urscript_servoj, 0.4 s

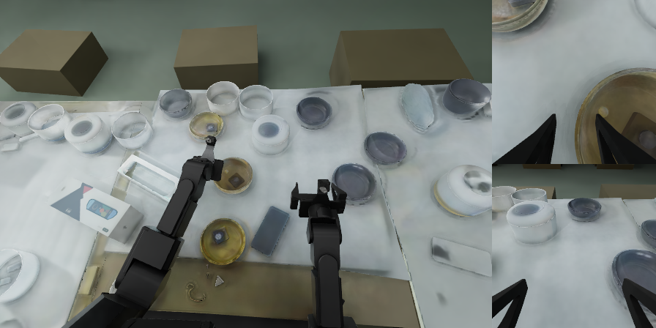R joints 2 6 -3 -113 -4 -1 42, 442 -247 124, 93 -4 -35, -4 -100 2, 99. L joints 30 -2 -23 76 10 8 -68, 562 77 41, 55 -12 -83, -24 -97 -2, 41. Camera 132 -93 786, 51 7 -86, 2 -100 -7
servoj([0.0325, 0.1003, -0.0447, -1.9756, -0.0770, -0.0229, 0.7365]) # right
rq_move(2) # right
servoj([0.5185, -0.0280, -0.4014, 1.3196, 0.1737, 0.1474, -1.1948]) # left
rq_move(150) # left

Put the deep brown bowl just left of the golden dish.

servoj([0.5183, -0.0272, -0.4099, 1.3028, 0.1927, 0.1523, -1.1920]) # left
rq_move(148) # left
